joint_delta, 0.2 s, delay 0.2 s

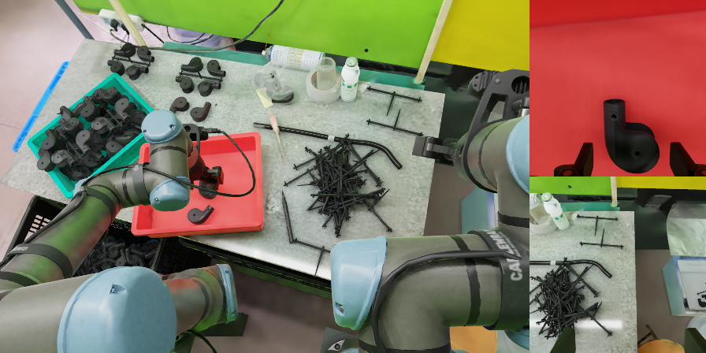R joints -72 -54 -112 -79 83 15, 367 -287 412, 46 1 -89, 1 -100 0, 88. L joints -64 -80 -144 -48 91 12, 331 248 46, 0 0 -100, 25 -97 0, 66. Camera 62 -150 957, 33 24 -91, 29 -95 -15

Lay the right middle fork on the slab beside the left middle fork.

L499461483555500499499
